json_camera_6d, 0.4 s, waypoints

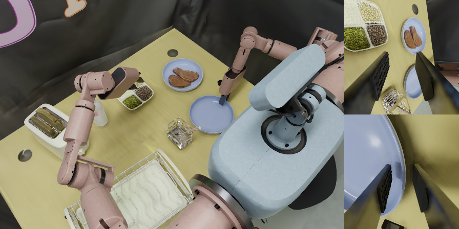R 249 -67 1343, -17 69 70, 60 -49 63, 28. L -144 -130 1150, 41 -11 91, 70 -60 -39, 35. Camera 1131, 0 -53 -85
{"right": {"position": [0.249, -0.067, 1.343], "rotation": [-0.782, -0.531, 0.326, 0.598, -0.494, 0.631], "gripper": 0.028}, "left": {"position": [-0.144, -0.130, 1.150], "rotation": [-0.588, -0.790, 0.171, 0.698, -0.603, -0.387], "gripper": 0.035}}

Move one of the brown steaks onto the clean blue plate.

{"right": {"position": [0.255, -0.090, 1.321], "rotation": [-0.781, -0.531, 0.328, 0.600, -0.492, 0.631], "gripper": 0.032}, "left": {"position": [-0.143, -0.128, 1.151], "rotation": [-0.590, -0.788, 0.176, 0.697, -0.607, -0.381], "gripper": 0.036}}
